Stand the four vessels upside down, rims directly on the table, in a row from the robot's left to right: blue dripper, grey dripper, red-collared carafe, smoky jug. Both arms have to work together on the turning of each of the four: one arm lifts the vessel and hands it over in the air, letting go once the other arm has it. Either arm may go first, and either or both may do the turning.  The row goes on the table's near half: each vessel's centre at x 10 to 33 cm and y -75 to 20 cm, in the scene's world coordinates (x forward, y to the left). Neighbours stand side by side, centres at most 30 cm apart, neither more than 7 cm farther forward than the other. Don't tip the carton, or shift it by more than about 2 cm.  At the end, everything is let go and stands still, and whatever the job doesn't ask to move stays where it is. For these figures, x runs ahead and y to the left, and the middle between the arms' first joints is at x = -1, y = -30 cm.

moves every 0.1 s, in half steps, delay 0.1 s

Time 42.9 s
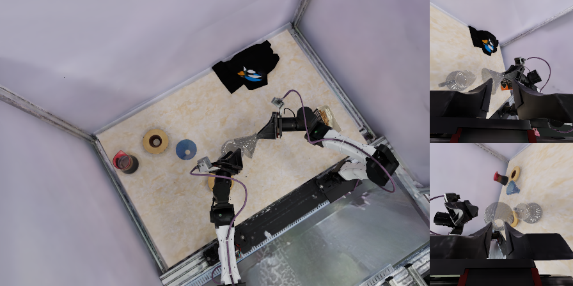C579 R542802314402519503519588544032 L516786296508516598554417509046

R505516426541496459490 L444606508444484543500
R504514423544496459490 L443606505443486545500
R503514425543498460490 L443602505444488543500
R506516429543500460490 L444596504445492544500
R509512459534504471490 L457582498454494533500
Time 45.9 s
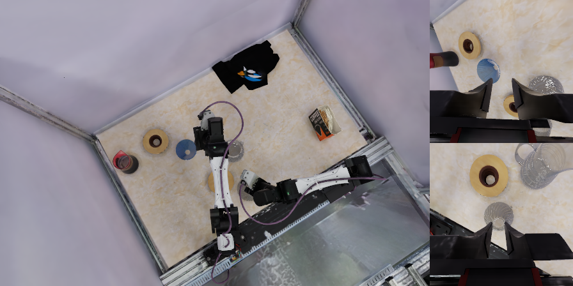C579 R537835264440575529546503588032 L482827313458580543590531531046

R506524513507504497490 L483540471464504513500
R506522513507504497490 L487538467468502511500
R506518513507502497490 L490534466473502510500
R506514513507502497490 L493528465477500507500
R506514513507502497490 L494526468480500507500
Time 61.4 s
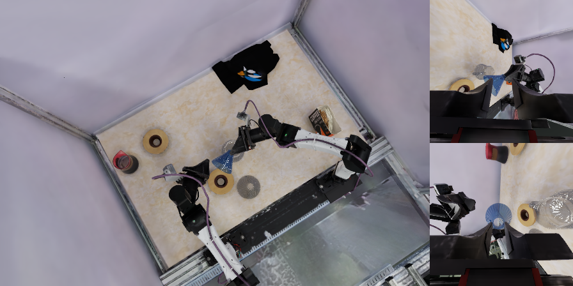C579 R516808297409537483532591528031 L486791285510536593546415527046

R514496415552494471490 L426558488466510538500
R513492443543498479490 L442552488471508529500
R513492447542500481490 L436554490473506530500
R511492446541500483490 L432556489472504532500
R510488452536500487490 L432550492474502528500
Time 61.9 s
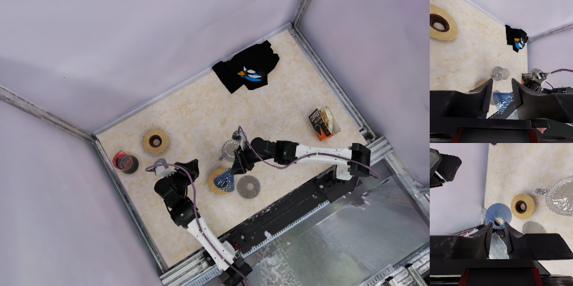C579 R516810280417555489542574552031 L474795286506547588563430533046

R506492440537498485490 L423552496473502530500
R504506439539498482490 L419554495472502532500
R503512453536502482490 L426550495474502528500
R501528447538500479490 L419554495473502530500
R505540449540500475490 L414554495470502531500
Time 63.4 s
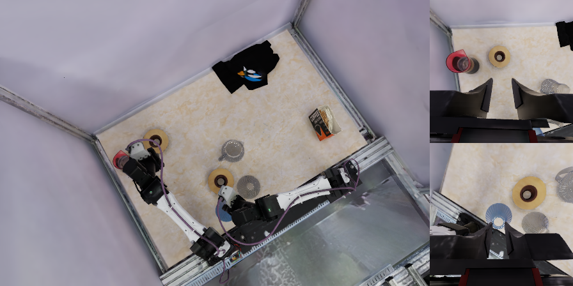C579 R512824242437574521547515587031 L430808294478563574591487539046

R516554508530502485490 L427548489474500524500
R516552519522502490490 L424548487473500526500
R512544523516504496490 L416542492475500529500
R509546524514504497490 L417544490475500529500
R505532522511504497490 L437540485478500522500
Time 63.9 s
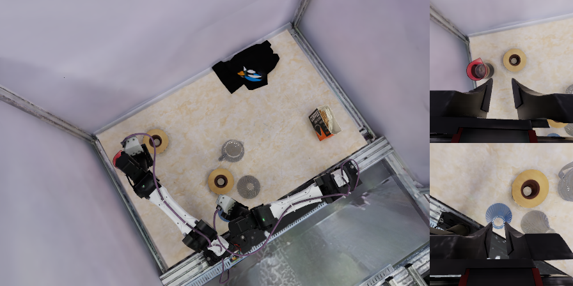C579 R513833240441576527546504589031 L419811296470565570593503538046

R502524520510504499490 L444532488480500521505
R504522516510504499490 L448526490484500519505
R506524517511502497490 L451526489485498517500
R508524519511502497490 L453528488485498514500
R508520519511504497490 L458530489485496514500
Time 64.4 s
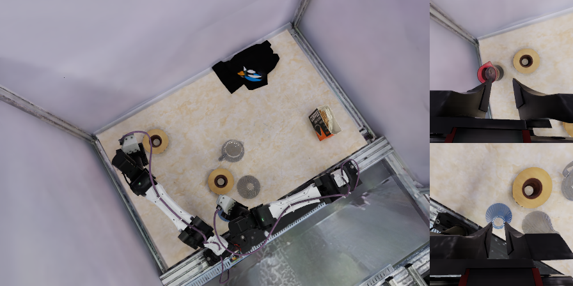C579 R513836240440575527546505589031 L411813296463565567592517535050

R508520519511504497490 L461530488484496511500
R508516519511504497490 L468528488486496508500
R508520519512504496490 L468528488486498508500
R509522520510504495490 L469528486486498508500
R509522520510504495490 L471528487486498508500
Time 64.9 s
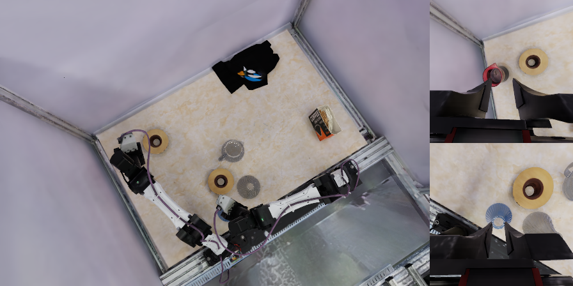C579 R513837240440575527546505589031 L408814297460565565591522534050

R509518520510504495490 L473528486490496505500
R510514518509502496490 L479526485489496503500
R510514518509504496490 L483526485490496501500
R510514518509504496490 L484528484490494501500
R509510517509502496490 L486528485490494501500
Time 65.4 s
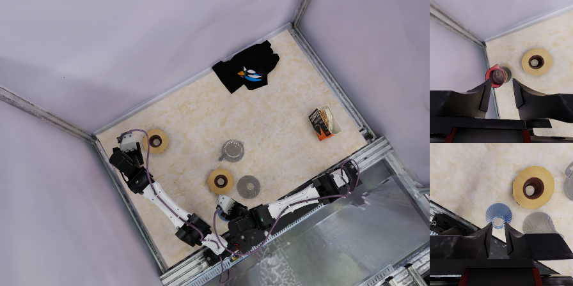C579 R513838240440575529547504588031 L406814297458564564591526533050

R509510512508502495490 L487528487491496499500
R508508510505500496490 L492524490492498498500
R509508505 L497516493
R509508505 L502504497
R508506502 L505492499
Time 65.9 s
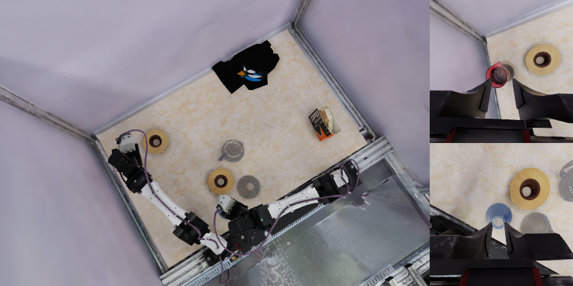C579 R513839242440574531547501588031 L404819295457567561590527534050

R507506500 L505490499
R507506500 L505492499
R507506500 L505494499
R507506500 L504494500
R507506500 L503492502
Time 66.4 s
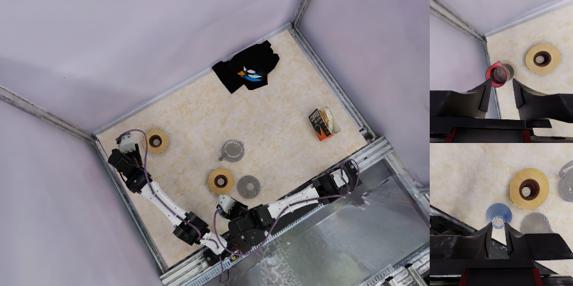C579 R513839242440574531547501588031 L404818295457567560590527534050

R507506500 L503492502
R507506500 L503492502
R506506501 L503494502
R507506500 L503494502
R507506500 L503494502
R507506500 L502494501
R505506499 L502494501
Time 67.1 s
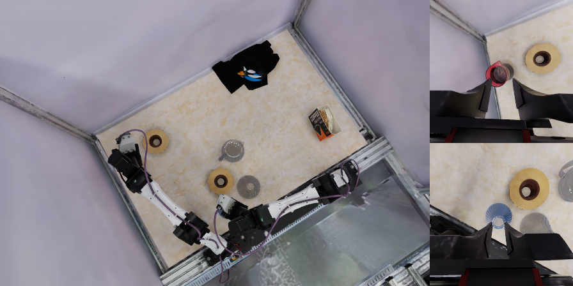C579 R513839242440574531547501588031 L404818295457567560590527534050

R504506500 L502496501
R504506500 L503496502
R505506499 L503496502
R504504500 L502496501
R503504499 L502496501
R503504499 L502496501
R503504499 L502496501
R502504501
R502504501
R502504501
R502504501 L500504500
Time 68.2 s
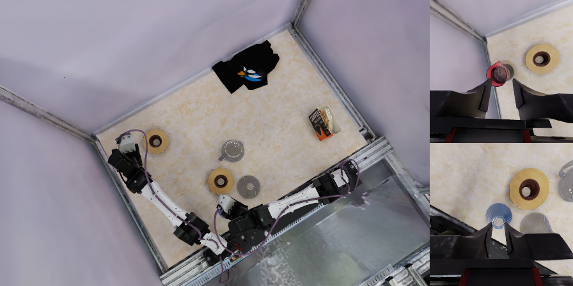C579 R513839242440574531547501588031 L404817295457567561590527534050

L500504500
L500504500
L502504501
R502502501501500498529 L500510500
R502504501501500498529 L498516499
R502502501501500498528 L496528500
R480486498499502509500 L496534502
R469468493499504518500 L492542509
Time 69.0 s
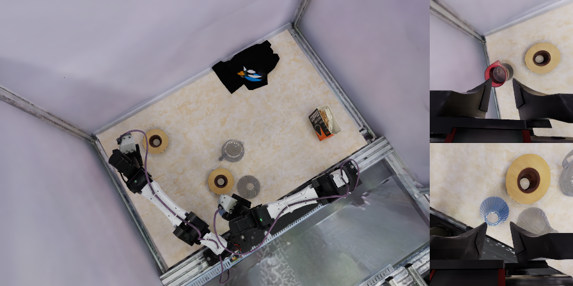C579 R518844243447579532546495589060 L405821294458568560590526534050

R467462492498504520500 L489550514
R470458491498504520500 L487548518
R473454491498504520500 L485552517
R477446488498504520500 L487556513
R482438487498504520500 L488560512
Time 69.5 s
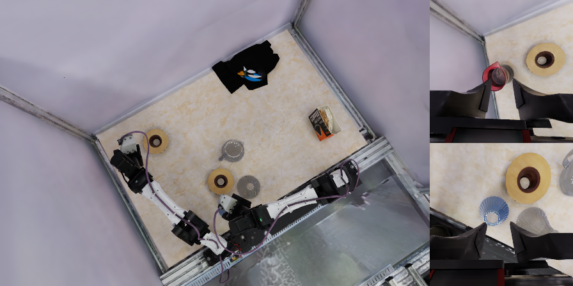C579 R518844243447579532546495589060 L403824296456565562590528534050

R487424487496504519500 L490562508
R493410489493506519500 L493564508495498497500
R492396493485508521500 L494566506494498494500
R495386497477510526500 L494566506494498494500
R491382504469514528500 L494558506494498494500
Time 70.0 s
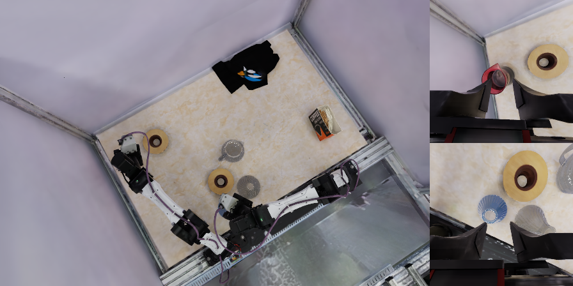C579 R520840243449580531548496588060 L402826296455564563589529535050

R490388508465514528500 L495556504494498494500
R492408521463516522500 L498556503492498493488
R492426525463516520500 L498556503492498493488
R491432523463514520500 L499556502492498493477
R488430521461514523500 L499556502492498493486
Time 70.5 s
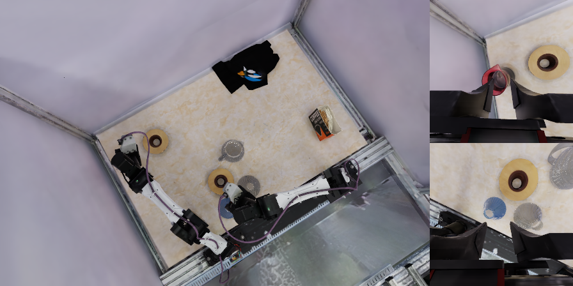C579 R521831248447581523555512583060 L402826297455563563589529535037

R480422521460514525500 L499550502492498493466
R475414522459514529500 L500534500494498494475
R471412525459514529506 L500510500497498498485
R474414528459512529506 L503502495497498498495
R473416530461512530507 L504496493497498498495
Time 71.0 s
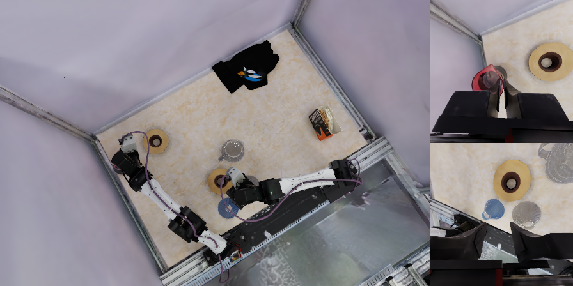C579 R521827256447584513563529572063 L402832298456565562590527534007

R473416533462512528500 L507492492497498498495
R472414535462512528505 L511478490
R470412534462512528500 L514466485
R471412536463510531505 L526440480499498497495
R472410539463510531500 L537414473502496497495
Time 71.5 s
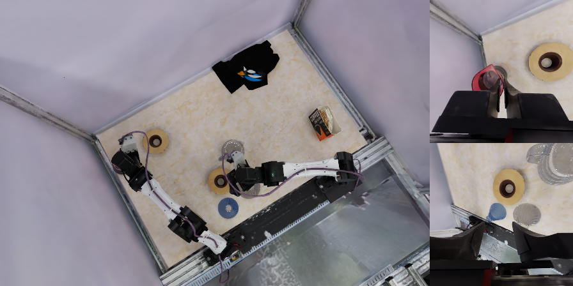C579 R520822266445583502569544558071 L402832298457565562590527534007

R472410539464510532505 L560396473515494490495
R472410539465510531500 L573378479531492488495
R475418522474506528500 L560380489534494495495
R475414522475504529500 L562378505544494496495
R472410527474506531500 L563384515551494496495
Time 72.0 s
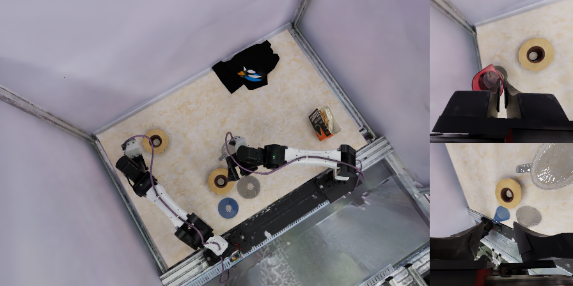C579 R519819277441581492572556541076 L411826292460567562590516540007

R469404540472508532505 L581396516559492491495
R466398552469510533505 L589388523563492491495
R468404534479506532500 L560384529557494499495
R467408527479504532500 L558376532557494502495
R470420522477504526500 L559378533559494503495
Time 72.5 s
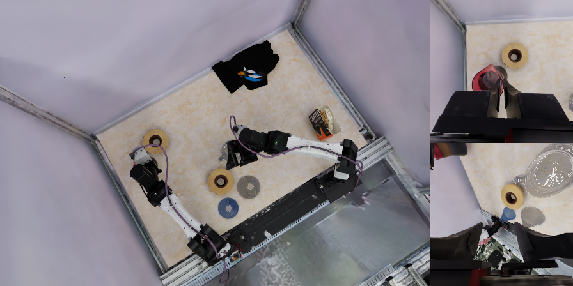C579 R518813287436575485571566524080 L427821292462557573587495549007

R470424519480502525500 L558396523553494501495
R468424530480506525506 L570396523554496500495
R470436534479506523506 L571388526557494502495
R475444527480504521500 L567392521555494502495
R474444528480504521500 L572390520556492501495
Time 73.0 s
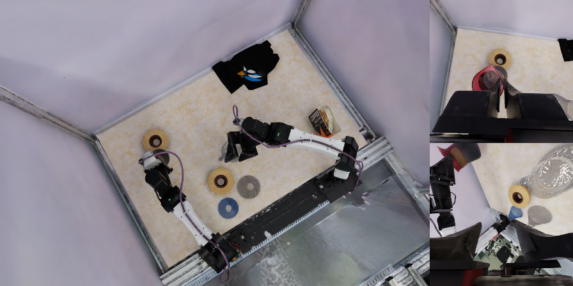C579 R517808292432570480569571513086 L440818293463546581584479551007

R473440526482504522500 L568386520557488502495
R472436523484502523500 L562392517556486501495
R472438523484502523505 L566394514555486498495
R474438524484502523505 L566392514558484497495
R475442522487502522500 L561394511557484499495
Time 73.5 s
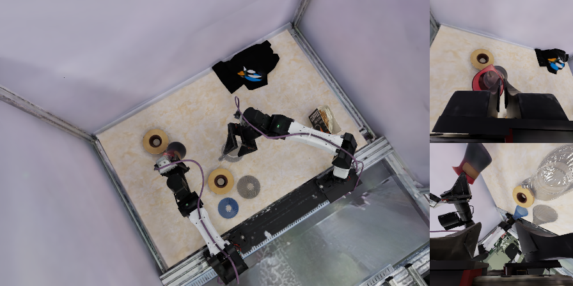C579 R516805299429566475568573500090 L459813296463531588579461547007

R476442521487502522500 L566394511558482497495
R474440520488502523500 L565392509559480496495
R475440518489502522500 L559394507559480496495
R475440518491502523500 L561392504560480494495
R477440519491502523500 L559390503563478491495
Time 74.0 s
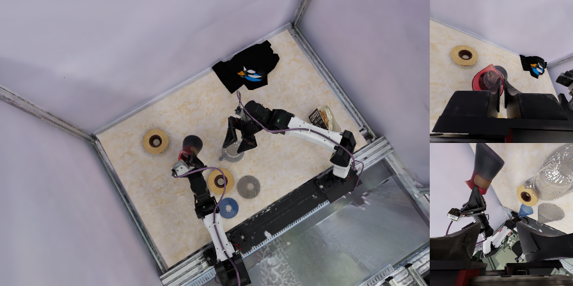C579 R515803302427563473567574491090 L475809298461519590574449543007

R477444514492500521500 L548394498558478493495
R476444516492500521500 L550392498562478490495
R478444517492500521500 L548390494563476489495
R481448512495500520500 L531396491556478489495
R482448510497500521500 L530400490554480488495
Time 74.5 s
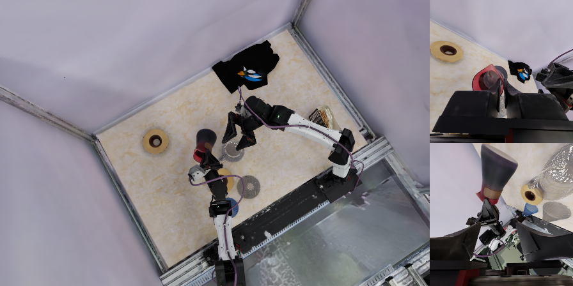C579 R515801306425560471565574483090 L490805300457504590569437536007

R481448508497498521500 L518406490552478487495
R481450505499498521500 L518418490547480488495
R481450508499498521500 L523430493542486488495
R481452508499498521500 L515434490537486489495
R480450509499498521500 L509436489537486489495
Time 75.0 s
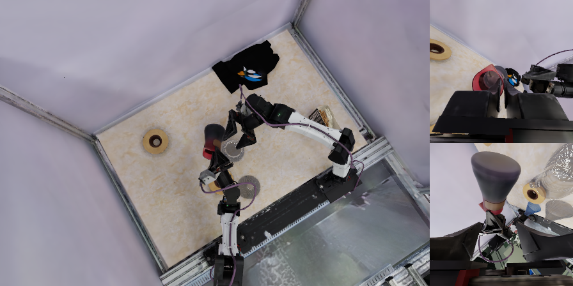C579 R515800307424558470564574479090 L498798301451491586563428528007

R481452508502498520500 L503440490531490491495
R483452506502498520500 L503444490528492491495
R483454501504498521500 L503446490526492492495
R483454501505496519500 L510448492526494492495
R485456502505496519500 L514452492526494492495
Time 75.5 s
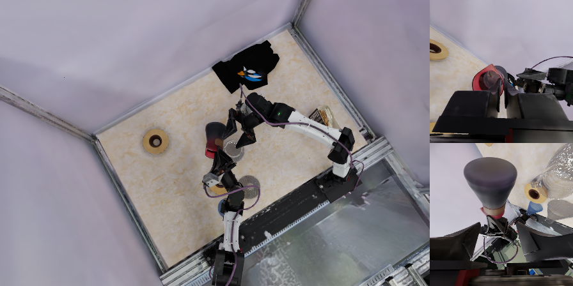C579 R514799308423556470563574477090 L500796300447486583560424525007

R486458501503496518500 L511452493526494492495
R487462502504496516500 L507452492525494494495
R490472501504498512500 L501454491522496495495
R495482501502498508500 L496456491519496495495
R497492501 L496458491516496496495
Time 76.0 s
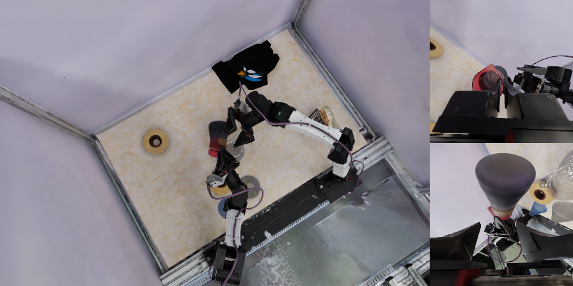C579 R512795308420551469558579480090 L503795301445483582558421522007

L496460491514498497495
L498462492513498498495
L499464495513500498495
L499466495512500500495
L500472496510500499495
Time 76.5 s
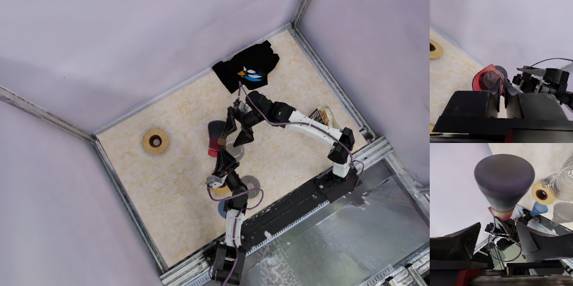C579 R512794308419550468557580480090 L502793300444481580557420520007

L500476496507500500495
L501484498
L500492500
L501496503
L500500504
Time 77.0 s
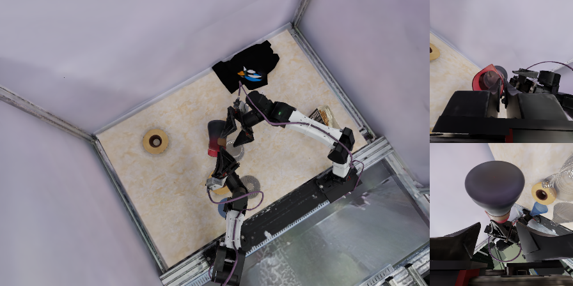C579 R512794308419550469557580480090 L502790299444478580556419517007

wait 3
L501504503
L501506503
L501506503
L501506503
L501506503
R497502501501500498500 L501506503
R492504502502500497500 L501506503
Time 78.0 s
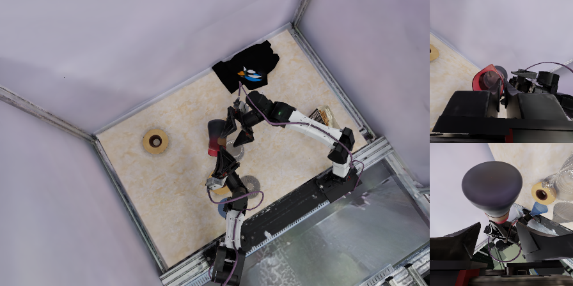C579 R512794308419550468557579480090 L502789299444477579556419517007

R484506504505500496500 L501506503
R475514506507500492500 L501504503
R466526498507500492500
R463534492507498492500
R472534485507498492500
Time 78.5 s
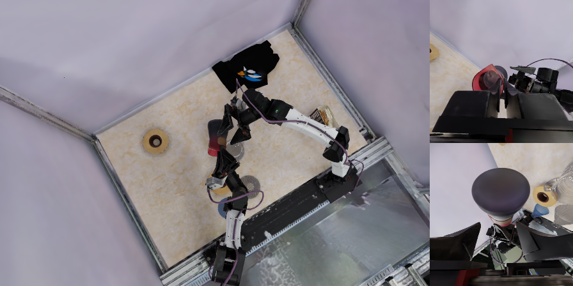C579 R508794311420552470559579480090 L502789300444477580556419517007

R473530479506498494500
R476522481507498497500
R478516487
R477516488
R477516488
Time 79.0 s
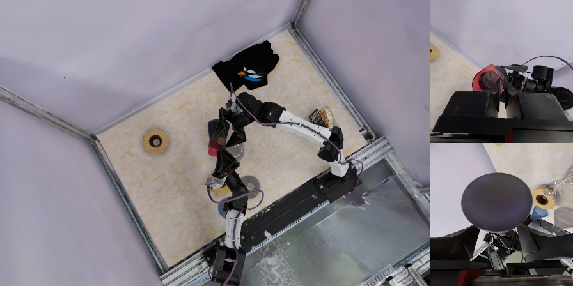C579 R504798308422554469561577481090 L502789300444478580557419518007

R478514489
R477510491
R479506492
R478504494504502505500
R479504492504502505500
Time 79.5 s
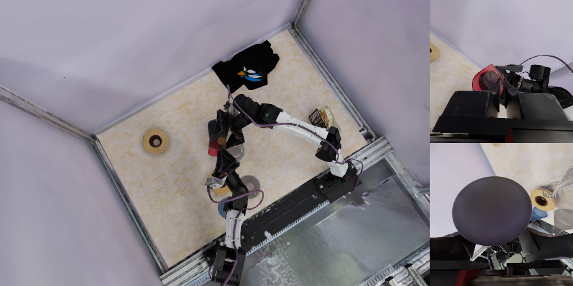C579 R503801307423555469562576481090 L502790300444478580557419518007

R481502493504500505500
R485504493
R487506495
R487504495
R488502493
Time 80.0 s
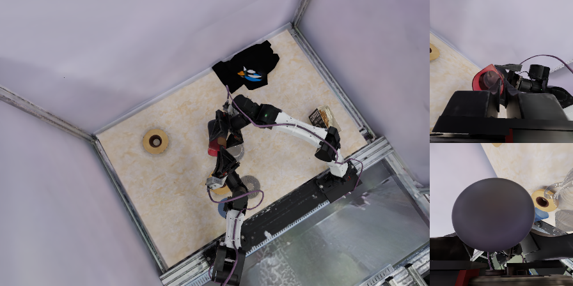C579 R502801307422555469562577481090 L502790300444478580557419518007

R490502494
R492500498
hold
R498502503500502500460
R501500503500502500460
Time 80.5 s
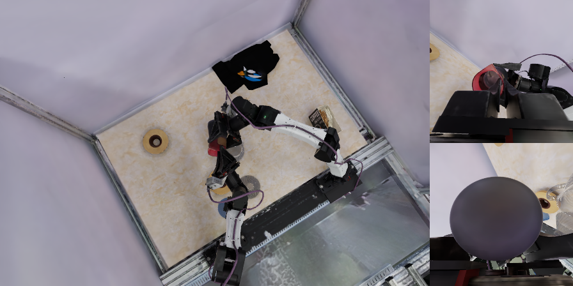C579 R500801306422554470561578483085 L502789300444478580557419518007

R502500501500502500460
R502498501500500500460
R502498501500500500460
R502498501500500500460
hold
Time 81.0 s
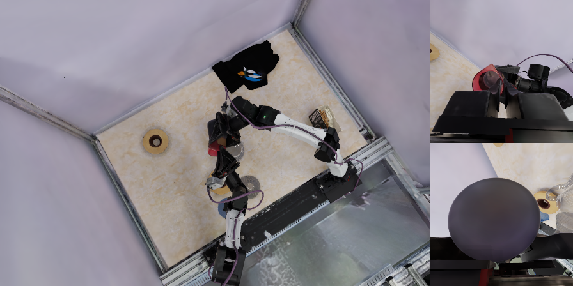C579 R500801306422554470561578483073 L502789300444478580556419518007

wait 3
L500502500500500500540
L500502500500500500540
L500502500498500499535
L500508500
R499498506 L501510491
R498498515 L502510480
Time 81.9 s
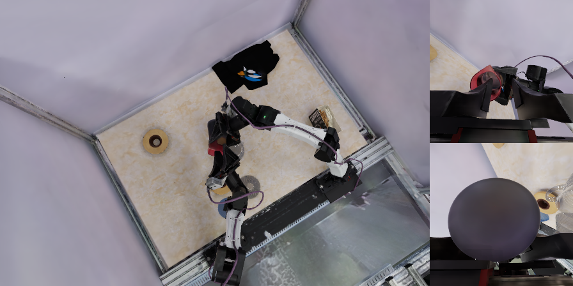C579 R500801306422555470561577483073 L502788300444477579556419516046

R497498528503498502490 L507510462
R499496537507496504490 L510516448492500502500
R514492539519490511490 L513528443484500507500
R529490534529484518490 L510532445477498512500
R539488516538478523490 L508538463464500521500
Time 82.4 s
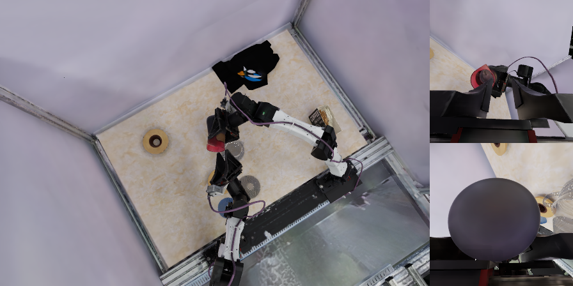C579 R499802312421555473560579486073 L504782292446473580556417510046

R547484503543472526490 L508546479456502527500
R554466488550470533490 L509556493448504532500
R556438485556468543490 L516560505444508534500
R559426484558468547490 L519552511445512537500
R558430486559468549490 L521544512447514538500
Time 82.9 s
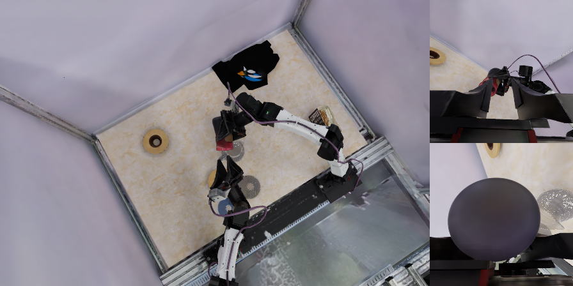C579 R509809312421556474555583513073 L506783288452481585566428521046

R559446484558468547490 L519542511447516538500
R563462480558468544490 L519546511447516538500
R564472475558468544490 L519548511447518538500
R565472474558468544490 L514552511447518538500
R565474474558468547490 L513554513446518535500
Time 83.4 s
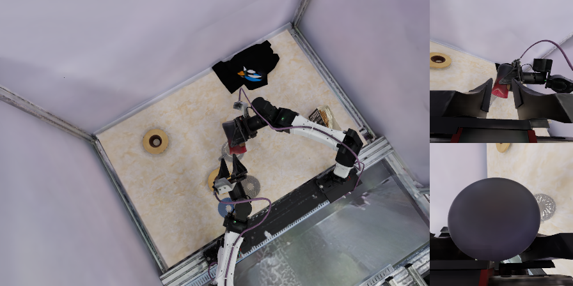C579 R520809309417551477540582541073 L510784289463492593579445526046

R563476473558468547490 L513556513446518535500
R563484473558468547490 L516562516447520534500
R562490470559468545490 L514572515447520534500
R560498471559466545490 L514576515447522534500
R560502471559468545490 L514574515450522533500
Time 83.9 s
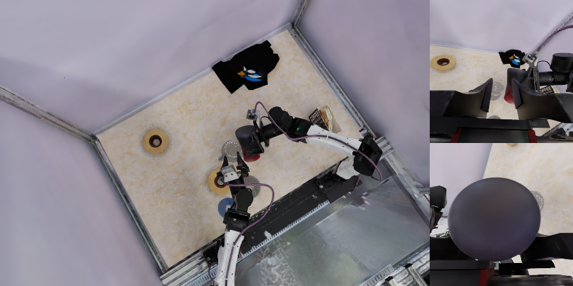C579 R534814303413544477519572567073 L514788292476510597590465526046

R557506471559468545490 L514572515451524531500
R555512470559468545490 L514572515452524529500
R550514472559468545490 L512576514453524528500
R546516474559468545490 L514576515454526526500
R542520476558468544490 L513580513454526526500
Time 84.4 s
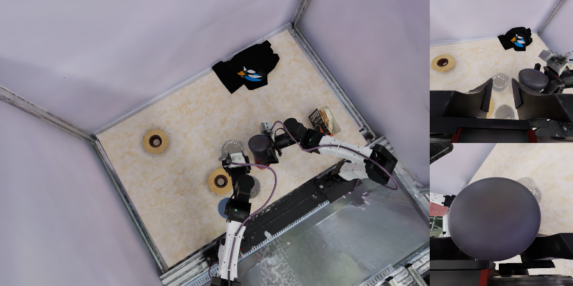C579 R547823297411538474497551586073 L518797296488531594597484517046

R538522479558468544490 L513580513455528524500
R533524480558468544490 L513580513456528523500
R528524480559468545490 L513582513455530520500
R523530481556468543490 L513582513456530518500
R518532485554470542490 L513580510457530516500
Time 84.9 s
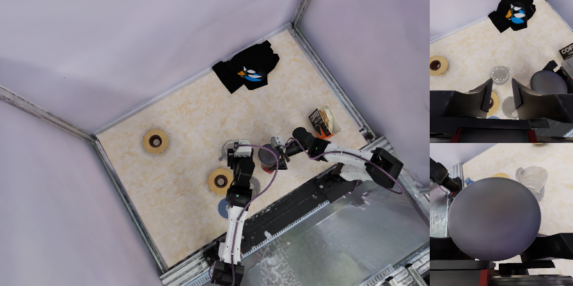C579 R556834292410532470477525594073 L523808300500552586600497502046

R507514492542476535490 L506562501468522514500
R499520497530482527490 L504556498471520513500
R494520499520488521490 L501550498472518511500
R494522499513490517490 L501544503476516509500
R498522496508492514490 L501548503474516508500
